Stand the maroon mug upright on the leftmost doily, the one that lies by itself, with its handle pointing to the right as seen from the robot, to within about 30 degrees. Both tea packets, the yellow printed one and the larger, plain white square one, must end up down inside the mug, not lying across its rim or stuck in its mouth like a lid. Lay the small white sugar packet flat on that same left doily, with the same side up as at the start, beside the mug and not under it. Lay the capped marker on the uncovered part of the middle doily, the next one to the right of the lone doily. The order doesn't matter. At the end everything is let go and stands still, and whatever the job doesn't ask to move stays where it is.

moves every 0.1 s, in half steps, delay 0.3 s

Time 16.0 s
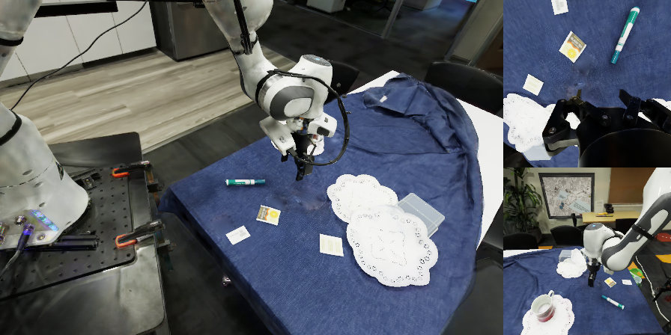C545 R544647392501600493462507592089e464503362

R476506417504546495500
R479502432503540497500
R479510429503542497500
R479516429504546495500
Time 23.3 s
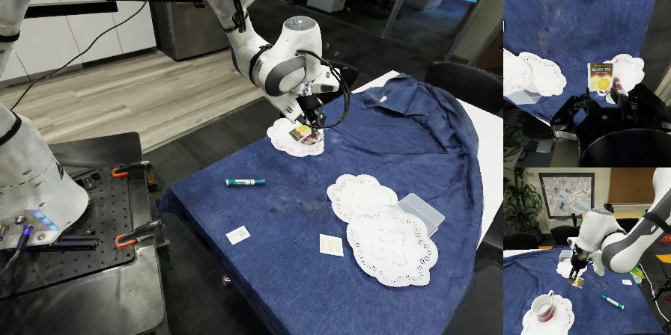C545 R559625427534592522448499585055e461500364

R543488573521476468490
R543486560519478471490
R548490564520478470490
R550488571523476467490
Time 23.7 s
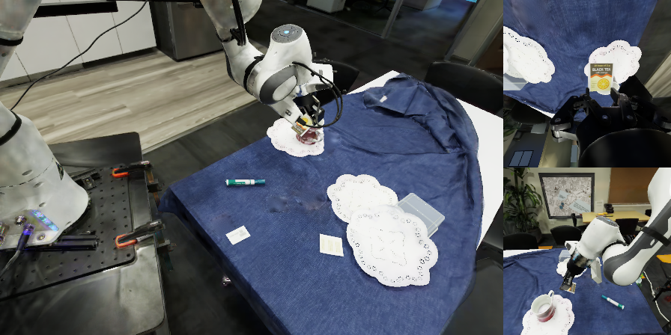C545 R561624437542585533441498580055e463504365

R546488563519480471490
R549490565522480471490
R551490564522480471490
R551488561522482471490
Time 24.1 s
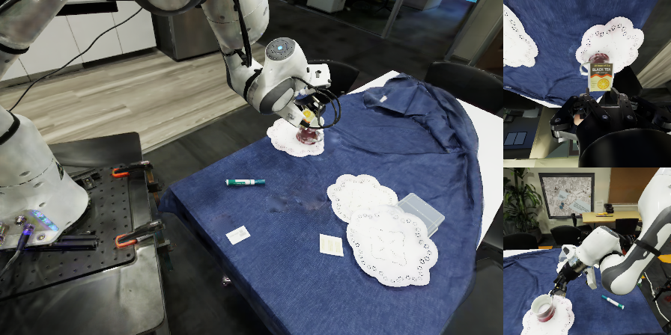C545 R565624447548574546433497574055e469512363

R550490553520484473490
R546492544519486474490
R541492538517488477490
R541492529514490480490
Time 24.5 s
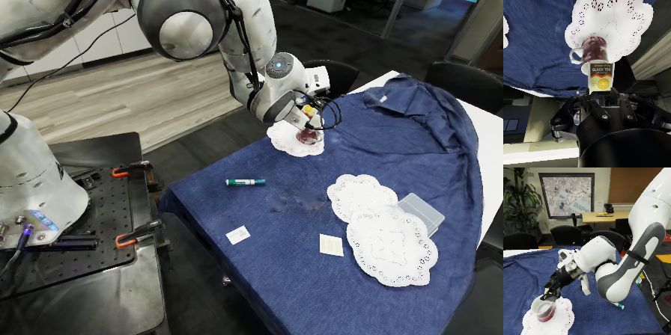C545 R568623457550563559426497567055e474524361

R539490522511492481490
R534488513507494485490
R529490512507494485490
R527490512507494485490
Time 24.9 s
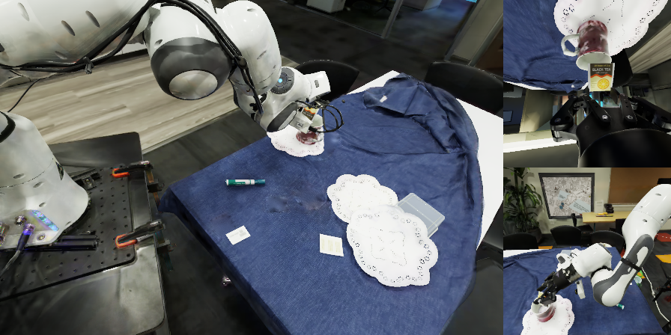C545 R570624463551555567422496562055e477535358

R525494514507494485490
R525498514506494484490
R522498508504496485490
R521496502502496488490
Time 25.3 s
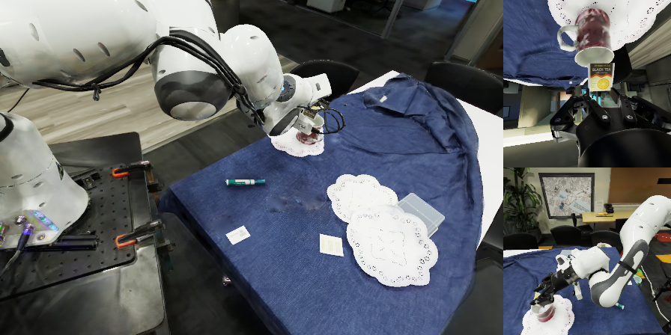C545 R572624466551549571420496560055e479543355

R520492498499498489490
R518488497498498490490
R515488497496498492490
R514486499496498492490
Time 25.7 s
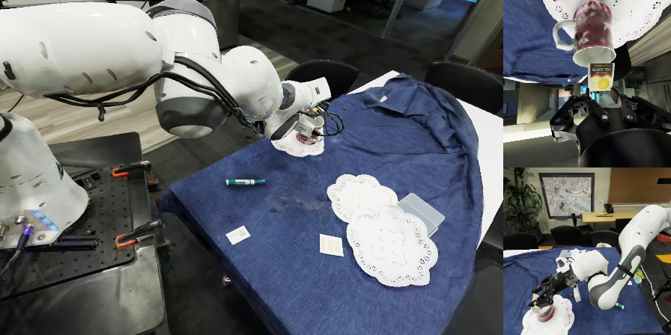C545 R573625468551545573419496559055e479549354

R510490498497498495490
R507496498
hold
R500504497
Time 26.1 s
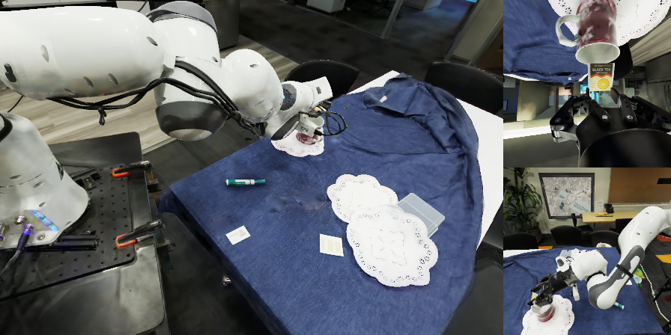C545 R575624468552544573419498559055e479550354

R498506499
R497504500
hold
hold
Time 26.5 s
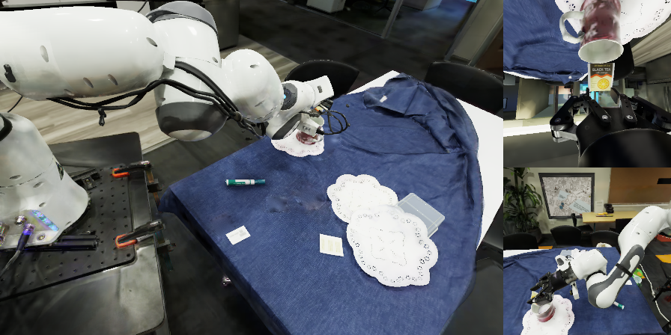C545 R575624467552544573419500558055e479550354

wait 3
R504518501
R509538502
R510554501
R510566501
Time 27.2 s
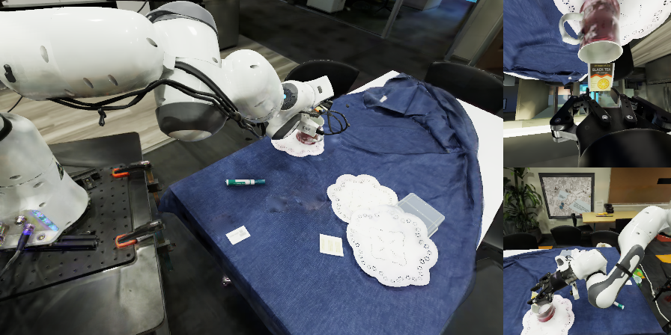C545 R575624467552544573419499558055e479551354

R510566498
R510562498
R510552498
R510544498
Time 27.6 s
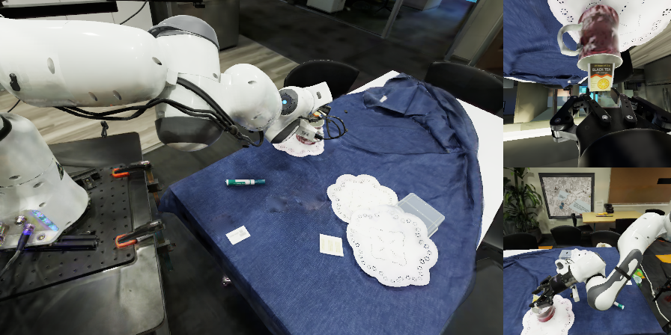C545 R575632468551546573418498558055e478558353

R508528499
R508516499
R507506501
R506500502
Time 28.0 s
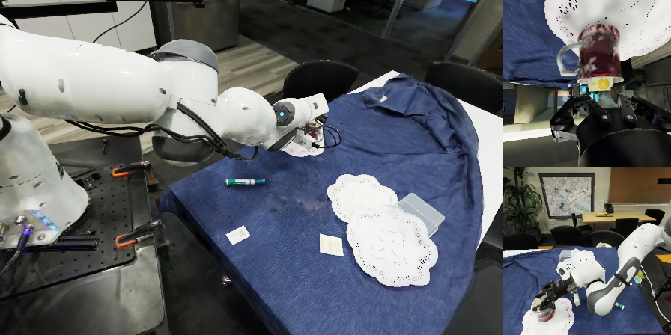C545 R575639467551545573418498558055e477566354

R503498503500500497514
R503498503500500497513
R500500503500500497513
R500502503500500497507
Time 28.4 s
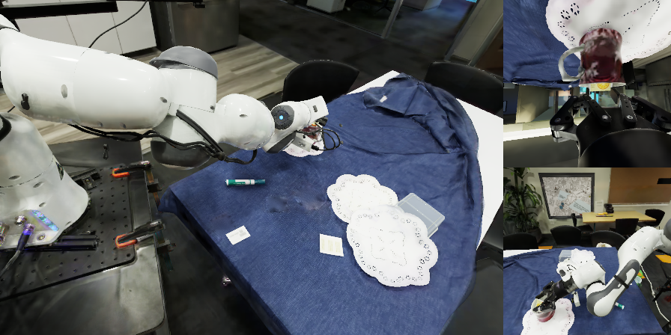C545 R576640467552545573419498558055e476568354

R498482499496502502500
R500460494493506505500
R502452467483514514500
R502444442475520521500
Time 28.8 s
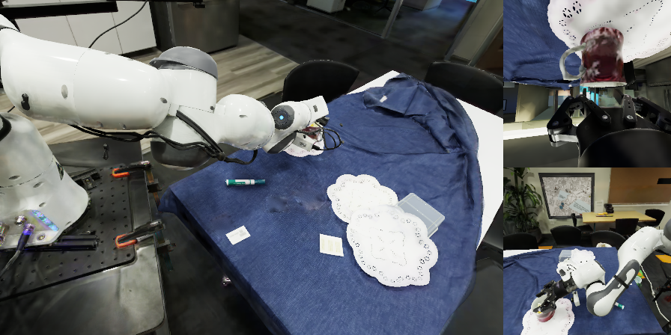C545 R576640467552545573419499558068e476566355

R502450408468524528522
R502458376466528531522
R497476377473524529519
R490494366471526531510
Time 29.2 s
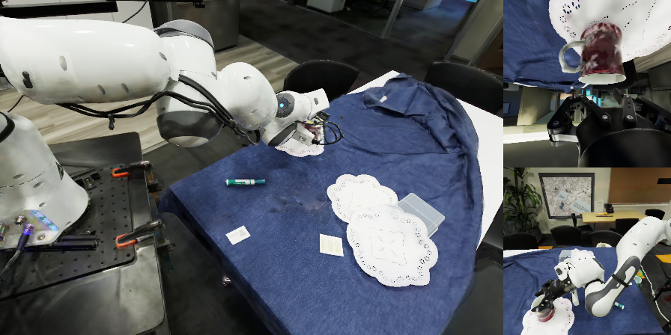C545 R577636467553553566422501562069e477553360

R484506361472528534500
R481510377476526532500
R481504377476526532500
R481500374474528533500
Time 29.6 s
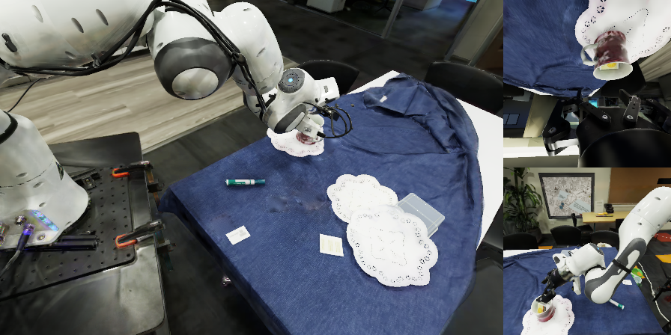C545 R579632456553565555427502568088e476537362

R483500381477528530500
R484498376479528532500
R481498374479530532500
R481500380481528531500
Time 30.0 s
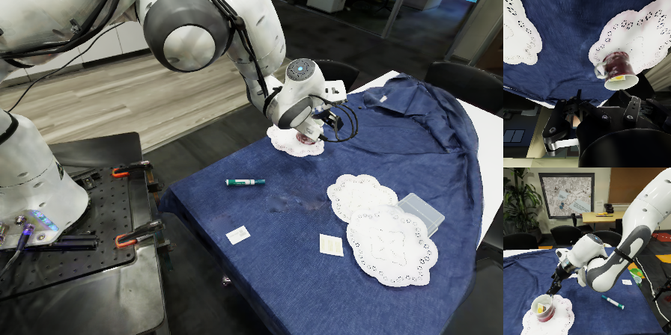C545 R579635441547578540434501575088e474526362

R483500375481530531500
R481500374480530533500
R482500382484528531500
R484498379484530531500
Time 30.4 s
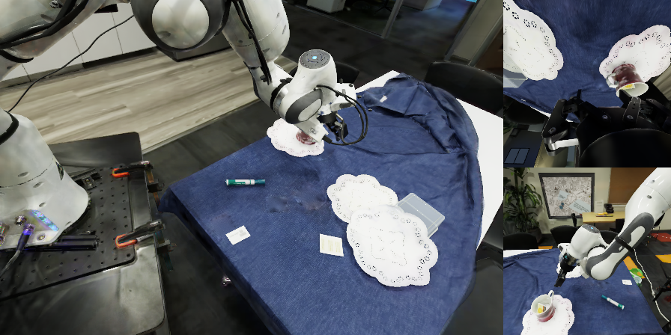C545 R580635428540587528441501580088e473520361

R488500378484530534500
R491500387485530530500
R495498388487530531500
R495500388488530532500
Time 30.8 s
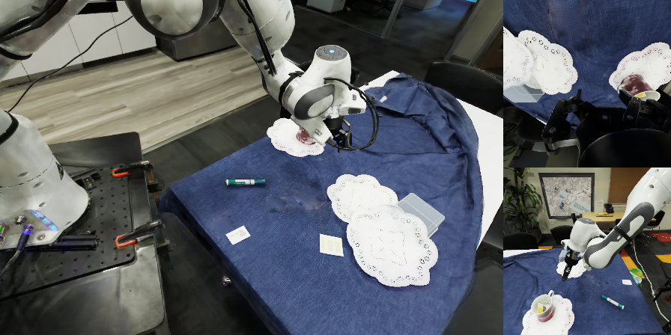C545 R578637414528595516448501586088e472516359

R494500395490530531500
R500502392492530528500
R502506392492532525500
R502512389495532525500
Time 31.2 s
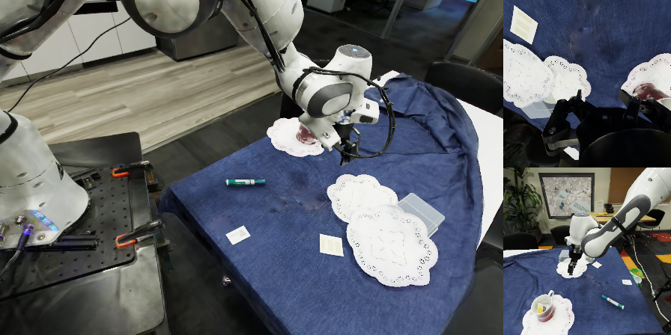C545 R578637402517598507455501589088e472516357

R502512418497526519500
R503514419500526513500
R503514413499528510500
R500514401501530508500
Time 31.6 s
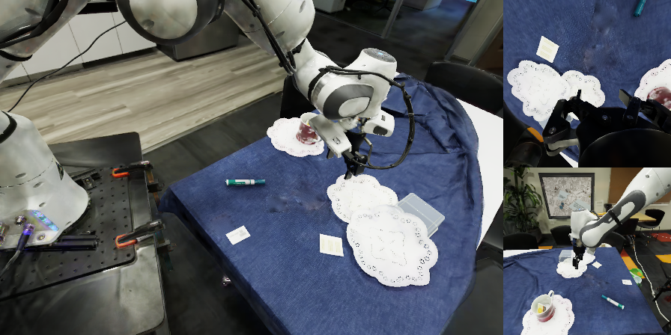C545 R578637387506600500464502593088e474517353

R500510419502526507500
R499510415503528505500
R497514411503530505500
R495516404502532504500
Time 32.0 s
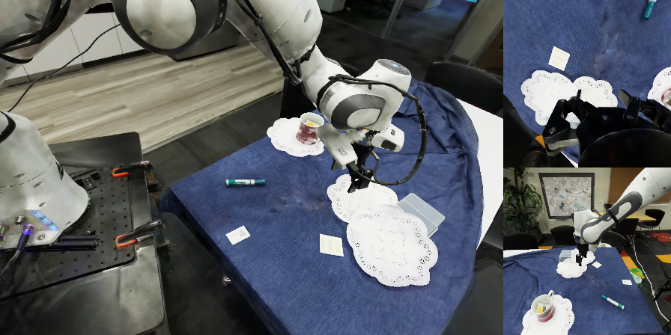C545 R579639376502600499472502596088e475518350

R494524398502534504500
R494532395503536503500
R492534404503534503500
R495544410503536500500
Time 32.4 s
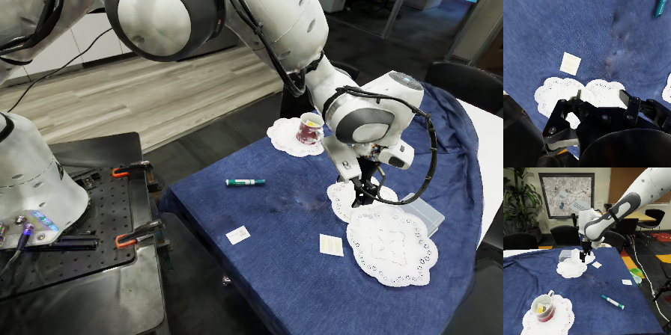C545 R580641363501600498482502598088e476519346

R497554414504538498500
R500550429504534498500
R501562440504534498500
R504564449503532497500
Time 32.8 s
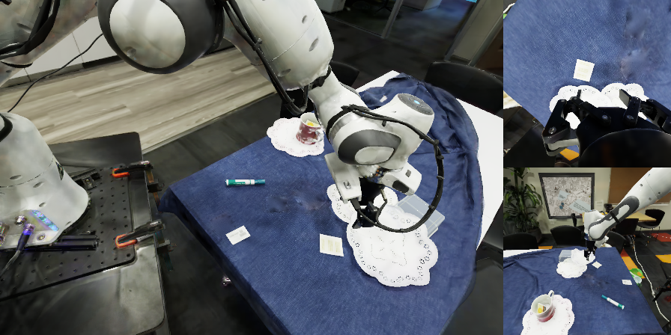C545 R579645352499600498492502600088e477521342

R506562458503532497500
R507560467503528497500
R509552474503524497500
R509544477503522497500
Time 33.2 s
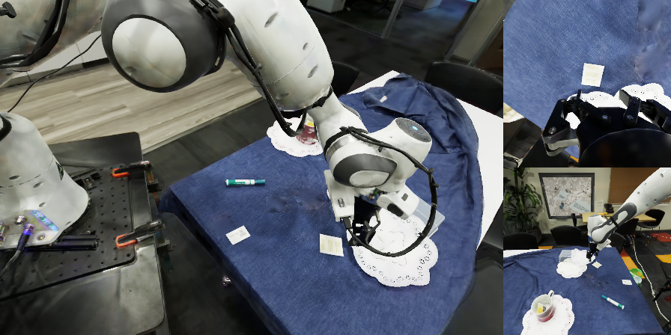C545 R579654345498600499503501600088e478526340

R510534479501520496500
R510528479501516496500
R508524481501514496500
R507522480501514496500
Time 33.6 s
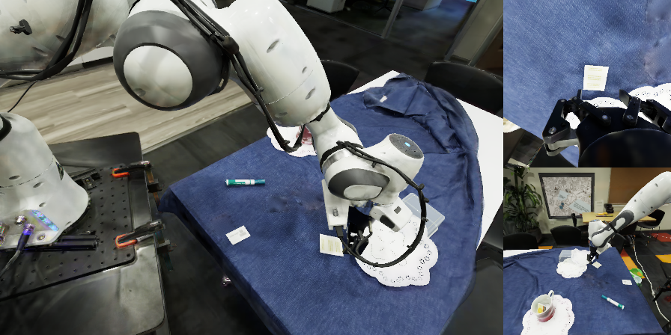C545 R578661344498600499509501600088e479531339

R507522480501514498500
R504524480501514498500
R504518480501514498500
R504514480501512498500
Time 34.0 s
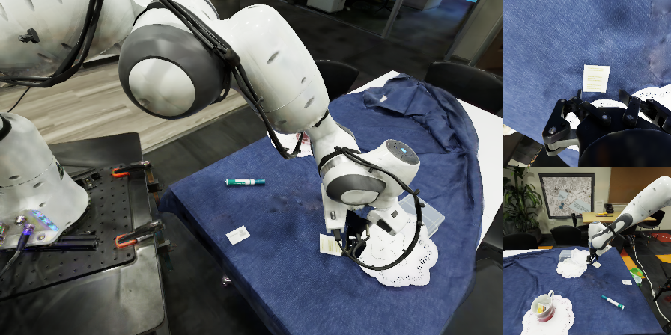C545 R579664344498600499510501600088e480534339

R504508480501512498500
R504504480500512497500
R502502479501512498500
R501502480501512498500
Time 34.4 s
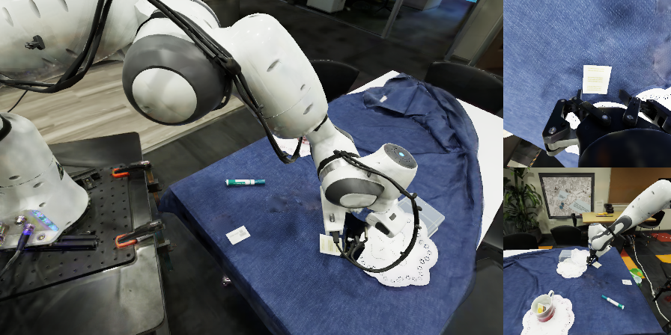C545 R579667344498600499510501599088e480537339

R501502483501510498500
R502502488500508497500
R501502496
hold
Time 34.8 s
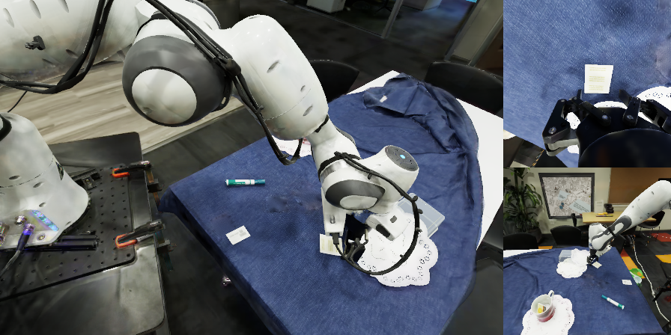C545 R579667342499600500513500599088e480537339

R496500502
R496500502
R496498502
R496498502
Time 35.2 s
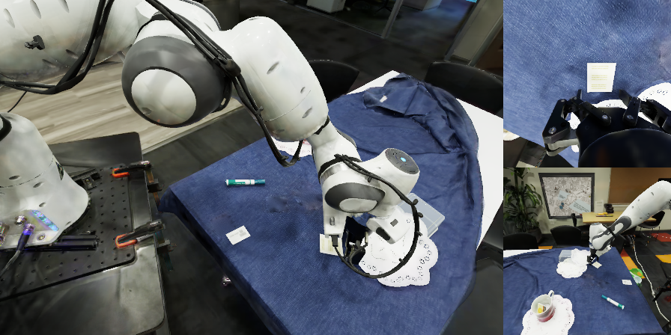C545 R580667341500600500516500599088e480537339

R496498502
R494498500
R496498499
R496498499
R497496497
R498494499
R498494499
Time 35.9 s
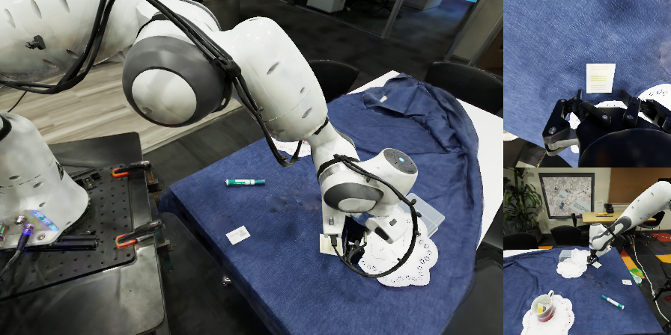C545 R580668341500600500516500599088e480537339

R497494500
R497496500
hold
hold
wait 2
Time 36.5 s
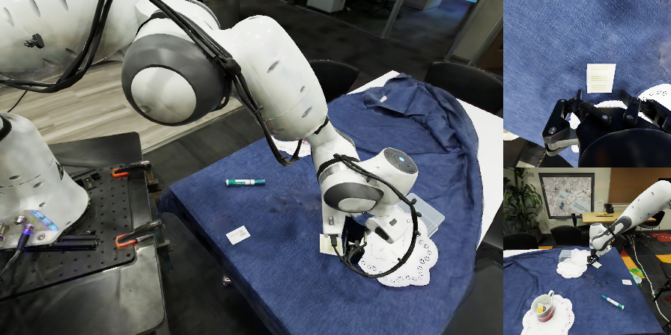C545 R580667341500600500516500599088e480537339

hold
hold
R498500499500500500460
R498498496500500500460
R498498496500500500460
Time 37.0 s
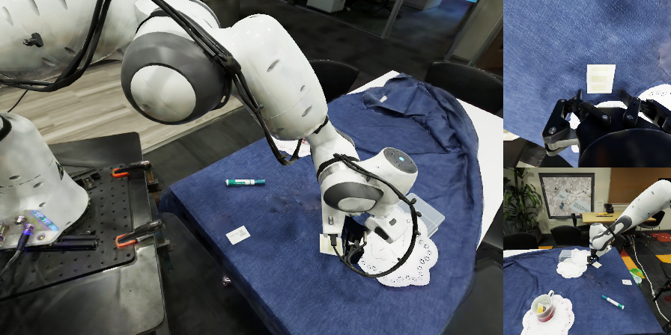C545 R579667341500600500516500599088e480536339

R500498497500500500460
R498498499500500500460
R497502497502498501460
R496504499502498501460
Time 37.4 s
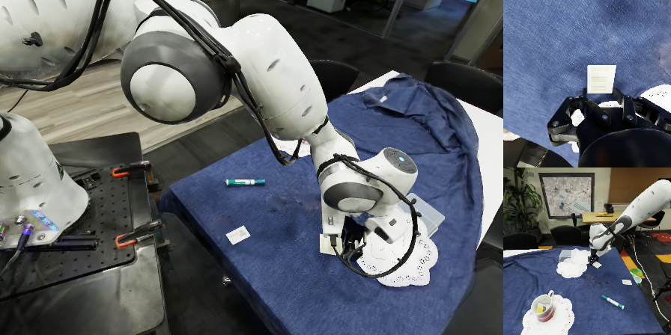C545 R579666341500600499516501599058e480536339

R498504499500498500460
R498504499500498500460
hold
hold
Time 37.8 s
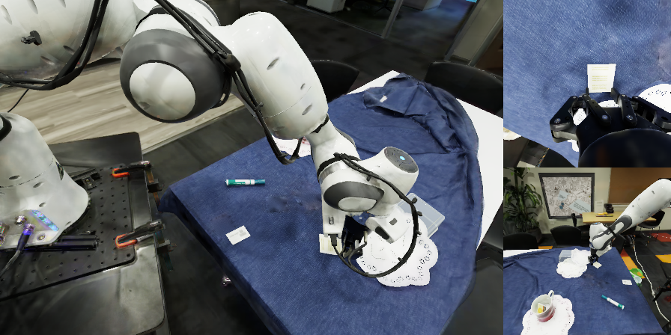C545 R579666341500600499516501599056e480536339

hold
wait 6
R497474500502498501490
R497446500502494501490
R498404506502486501490
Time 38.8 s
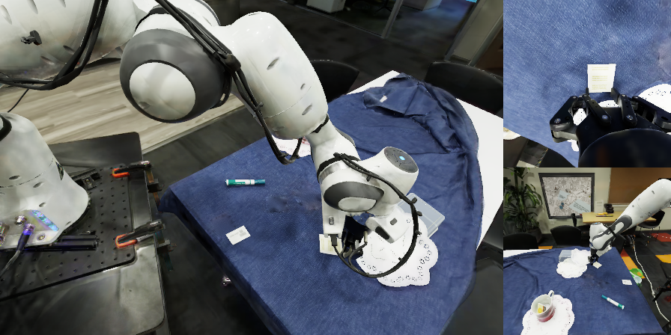C545 R579666341500600499515501599056e480535339

R501366514500478500490
R497340534502470501490
R489330551500464503490
R481344578500460506490
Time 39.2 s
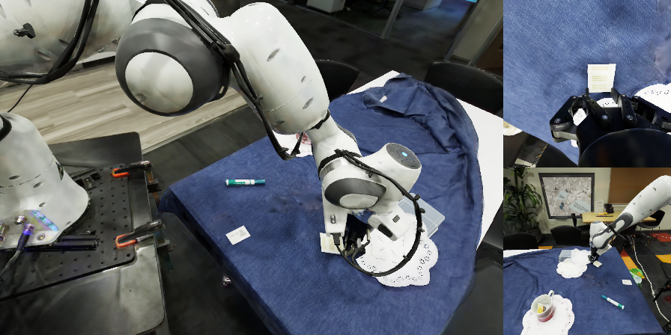C545 R580662341501600499511500599056e479531339

R478360597498458506490
R477396604498464506490
R482426602496468505490
R485448595497472503490
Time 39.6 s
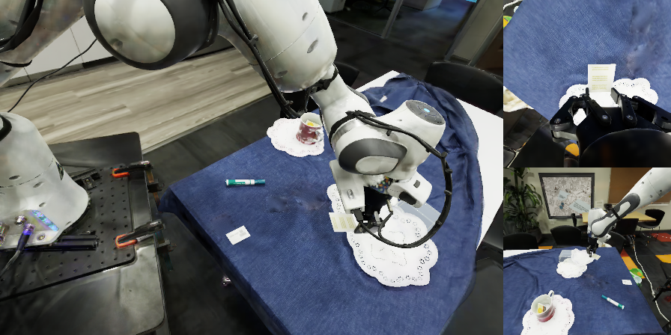C545 R581640348502600501494499600056e475518340

R490466562496480502490
R494474560496482502490
R495476564496482502490
R497476578497482500490
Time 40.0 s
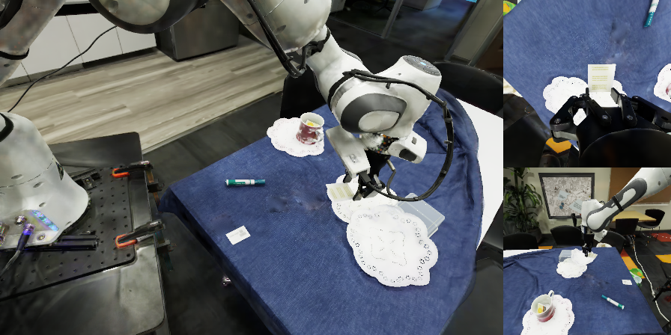C545 R579629365501600501478499597056e472511345

R500476565497486500490
R504474569498486496490
R508474575501484490490
R510474584503482484490
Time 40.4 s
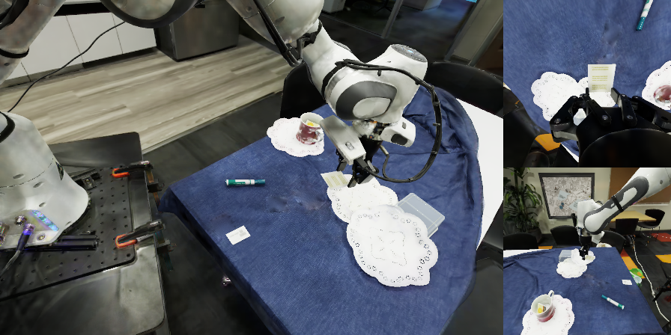C545 R576629377501600501468499595056e472511349

R511478567503486487490
R507480569506486481490
R508478575508484475490
R508478575510484472490
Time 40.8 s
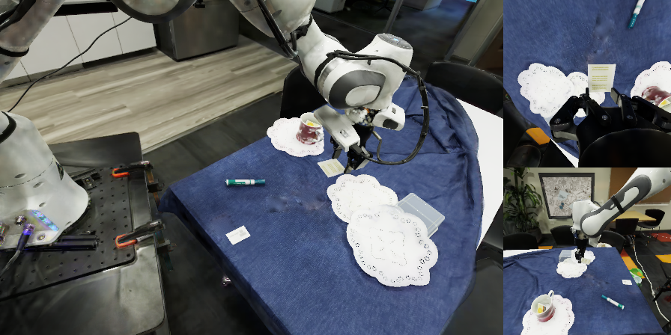C545 R576628388505600503461499592056e471510352

R501476585512482471490
R500476589513482469490
R499474578513484472490
R498476582516484472490
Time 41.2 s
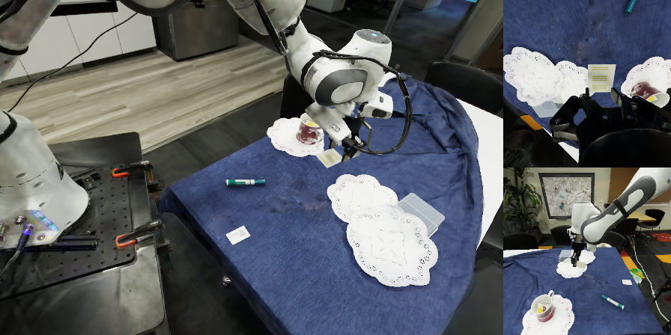C545 R577628398515598509455499589056e470509354

R501474585517482470490
R504476576515484473490
R504476582516484472490
R506478589519482471490
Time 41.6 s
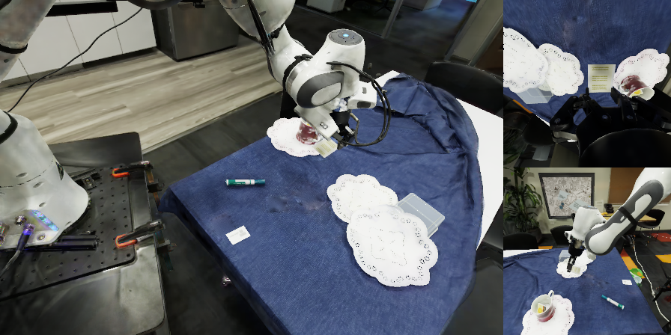C545 R576627413530593520446499584056e468508356

R508482583518484473490
R510486590520484473490
R515488594523482473490
R517490585521484476490
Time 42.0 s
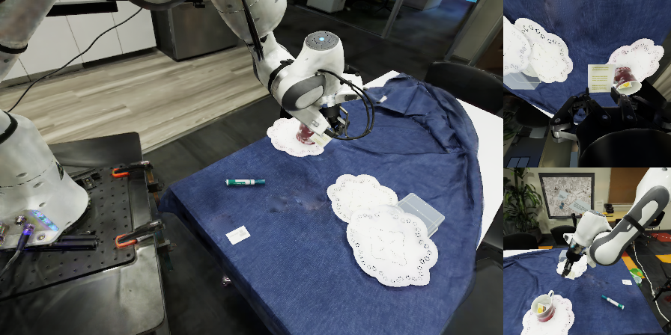C545 R575625425540587531439500579056e469508357

R520492588523484475490
R525490592528484474490
R530488583526486475490
R534490587529486475490
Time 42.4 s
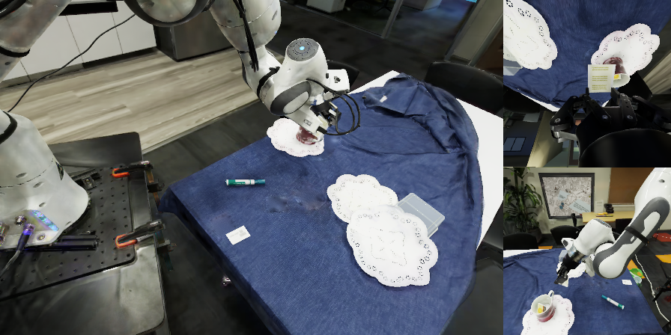C545 R573624436546579541433500574056e470512358

R538492585529486475490
R541490579528488476490
R544494569527490478490
R546494557524492481490
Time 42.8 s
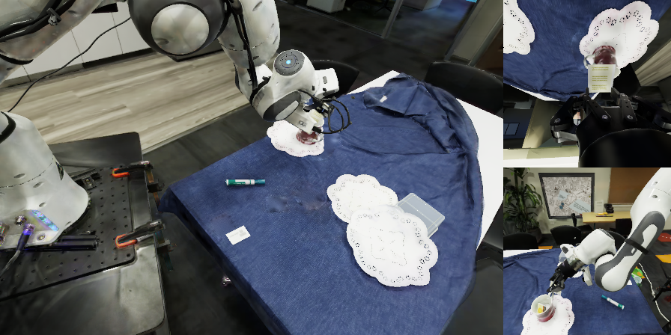C545 R571624448549569554427500568056e474520357

R546494544520494483490
R547494534519498484490
R546494526516500487490
R545494515512502489490
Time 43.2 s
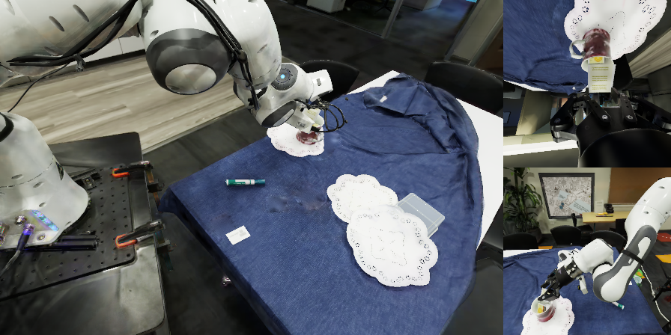C545 R570624459550558564421499561056e477531355

R543496511511502491490
R543496508511502491490
R540498508512500489490
R540500508513500490490
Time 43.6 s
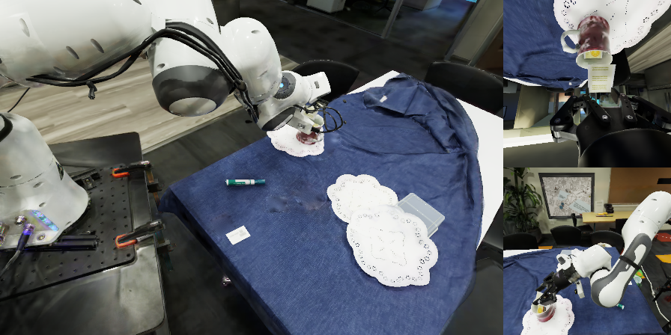C545 R570624464550552569419499559056e479539354

R541502504511502491490
R542504496508504494490
R542502491505506494490
R540498490504506495490
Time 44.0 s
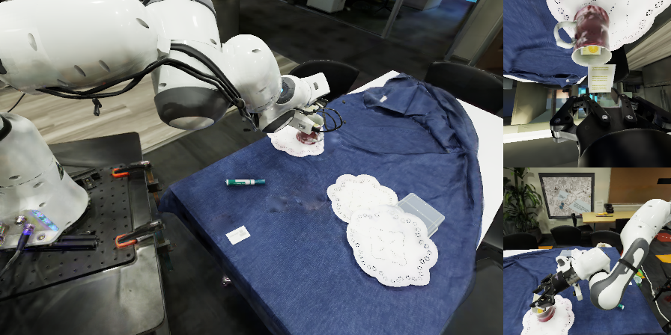C545 R570624467549548573418499557056e479544353

R539494488504506495490
R539494488503504497490
R534496487
R529500488
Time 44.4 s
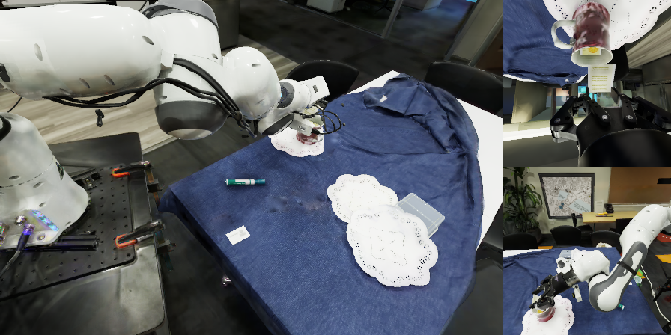C545 R571625468550546574418499557056e479548352

R518502491
R508502499
hold
R496498505
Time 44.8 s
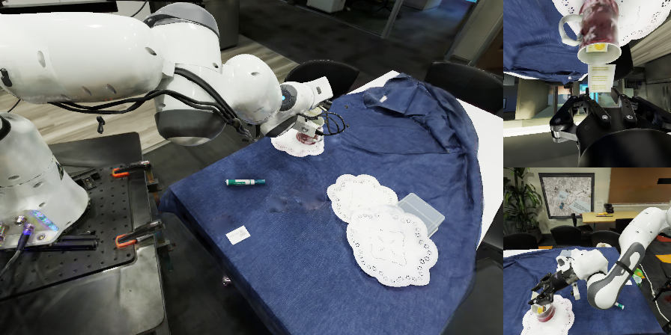C545 R575624466552544573419499558056e479551352

R495498503
R496500502
hold
hold
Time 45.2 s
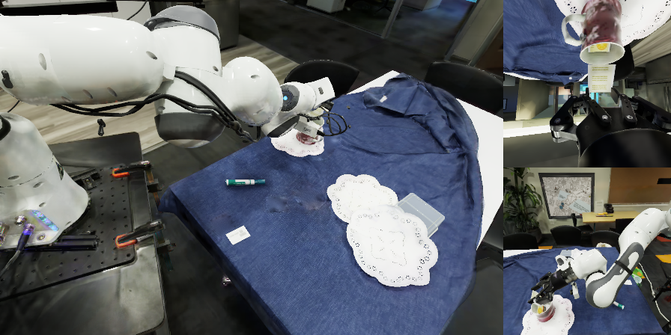C545 R576624467552544573419499558056e479552352

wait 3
R502518501
R503536503
R506554502
R510566501
R511566499
R513562498503504497490
